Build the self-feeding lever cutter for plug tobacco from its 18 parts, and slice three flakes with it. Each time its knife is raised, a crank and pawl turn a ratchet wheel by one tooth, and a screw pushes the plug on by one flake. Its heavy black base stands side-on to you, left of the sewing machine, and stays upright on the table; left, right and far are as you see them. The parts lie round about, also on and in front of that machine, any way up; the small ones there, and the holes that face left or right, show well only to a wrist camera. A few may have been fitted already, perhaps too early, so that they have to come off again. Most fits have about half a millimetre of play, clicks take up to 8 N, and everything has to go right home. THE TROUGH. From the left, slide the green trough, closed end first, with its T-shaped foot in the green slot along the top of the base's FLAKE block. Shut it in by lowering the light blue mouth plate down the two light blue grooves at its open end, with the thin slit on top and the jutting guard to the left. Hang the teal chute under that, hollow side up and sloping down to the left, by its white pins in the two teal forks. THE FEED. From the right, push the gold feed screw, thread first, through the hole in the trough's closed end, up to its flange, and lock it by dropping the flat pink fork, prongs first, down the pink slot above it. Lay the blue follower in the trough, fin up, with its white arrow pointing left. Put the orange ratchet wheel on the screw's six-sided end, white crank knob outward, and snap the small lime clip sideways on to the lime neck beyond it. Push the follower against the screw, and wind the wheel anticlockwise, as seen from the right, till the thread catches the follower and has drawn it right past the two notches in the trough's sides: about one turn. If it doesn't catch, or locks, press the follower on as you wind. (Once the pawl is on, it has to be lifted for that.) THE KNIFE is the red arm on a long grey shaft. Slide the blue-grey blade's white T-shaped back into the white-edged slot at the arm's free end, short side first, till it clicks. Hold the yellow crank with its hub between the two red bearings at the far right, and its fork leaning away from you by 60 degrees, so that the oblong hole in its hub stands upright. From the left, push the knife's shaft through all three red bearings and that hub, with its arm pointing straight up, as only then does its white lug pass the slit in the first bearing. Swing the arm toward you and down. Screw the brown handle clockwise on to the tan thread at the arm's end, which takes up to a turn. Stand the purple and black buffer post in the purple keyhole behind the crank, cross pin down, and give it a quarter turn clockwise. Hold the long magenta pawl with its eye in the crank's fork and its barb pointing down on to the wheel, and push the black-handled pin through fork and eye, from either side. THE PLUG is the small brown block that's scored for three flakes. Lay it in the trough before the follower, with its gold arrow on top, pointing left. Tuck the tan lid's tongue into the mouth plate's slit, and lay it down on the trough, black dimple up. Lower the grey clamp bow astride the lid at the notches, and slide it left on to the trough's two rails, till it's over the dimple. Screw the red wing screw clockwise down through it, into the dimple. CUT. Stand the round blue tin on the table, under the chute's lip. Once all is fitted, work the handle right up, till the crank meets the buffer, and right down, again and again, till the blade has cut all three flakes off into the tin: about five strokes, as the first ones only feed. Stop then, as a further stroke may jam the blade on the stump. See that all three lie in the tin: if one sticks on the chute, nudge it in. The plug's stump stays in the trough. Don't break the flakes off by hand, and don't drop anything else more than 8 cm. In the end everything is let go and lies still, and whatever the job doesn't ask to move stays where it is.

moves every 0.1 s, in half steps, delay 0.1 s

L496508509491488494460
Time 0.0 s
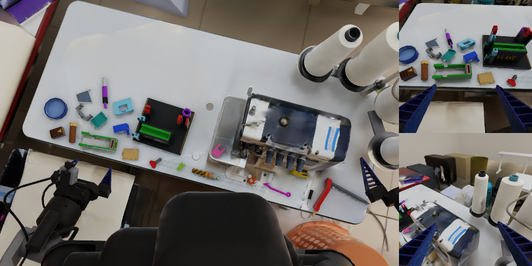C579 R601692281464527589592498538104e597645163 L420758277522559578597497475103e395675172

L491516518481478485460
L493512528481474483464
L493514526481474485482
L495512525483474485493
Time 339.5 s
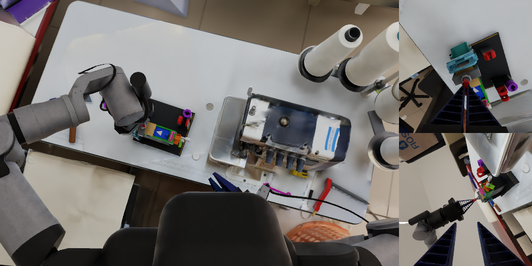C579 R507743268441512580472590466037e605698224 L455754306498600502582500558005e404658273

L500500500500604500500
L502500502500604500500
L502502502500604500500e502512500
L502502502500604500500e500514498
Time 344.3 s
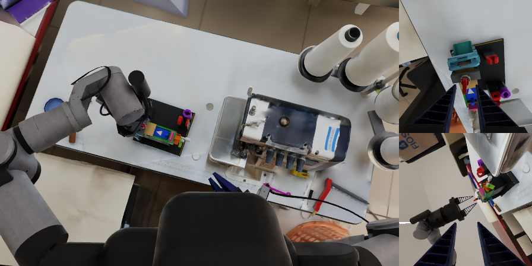C579 R507743268441512580472590466037e605698224 L455755306498600500550501586022e403672269

L498500500500500500478
L498500500500500500495
L498500500500500500495
L498502500500498502495
L498502500
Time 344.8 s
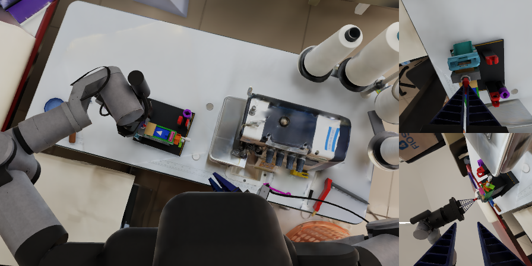C579 R507743268441512580472590466037e605698224 L455755306498600500550501587005e403672269

hold
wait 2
L498500498500528500504
L500500498498554498500
L500500500498580498500
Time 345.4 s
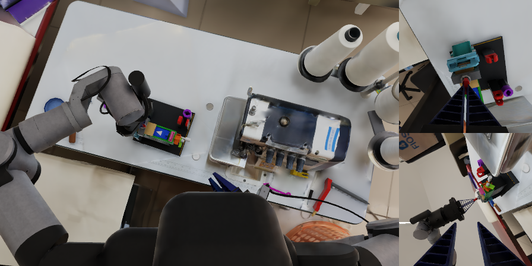C579 R507743268441512580472590466037e605698224 L455755306499600500567501574005e403671269

L500502502500598500500
L502502500500604500500
L502502500500604500500
L502500502500602500500e507506503
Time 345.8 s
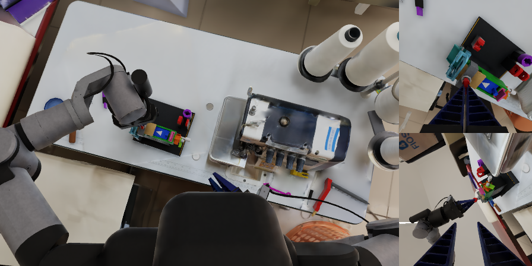C579 R507743268441512580472590466037e605698224 L455755306499600501600501506005e404670271

L502500500500604500500e504508501
L502500500500604500500
L502500500500604500500
L502500500500600500500
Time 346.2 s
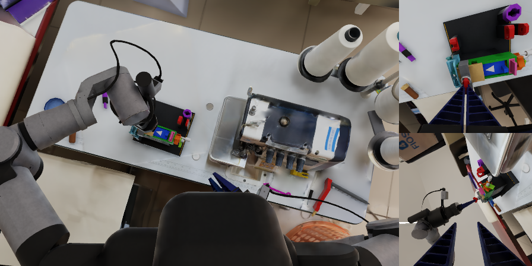C579 R507743268441512580472590466037e605698224 L455755306500600501574501432005e405670271

L502500500500596500500
L502500500500572500500
L500500500500548500504
L500500500500522500500e497506496
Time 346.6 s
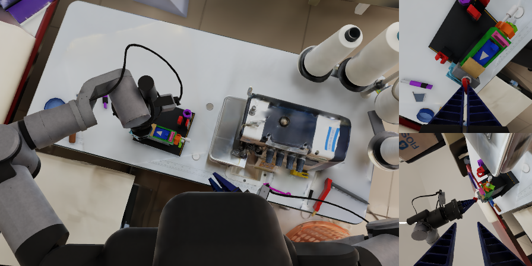C579 R507743268441512580472590466037e605698224 L455755306501600501527501404007e405668272

Le497508496
hold
hold
hold
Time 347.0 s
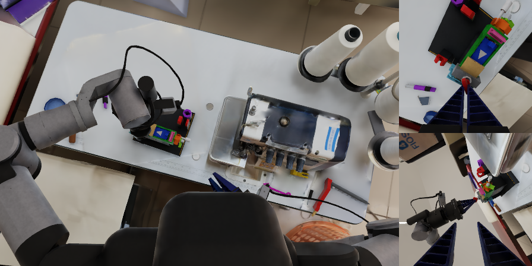C579 R507743268441512580472590466037e605698224 L455755306501600501525501403007e405669271

L500500500500500500514
L500500500500500500513
L500500500500500500509
hold
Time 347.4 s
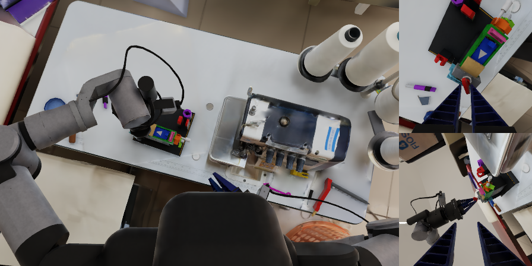C579 R507743268441512580472590466037e605698224 L455755306500600501525501403018e405669271

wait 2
L502486500
L502474500
L502466502
L502466502
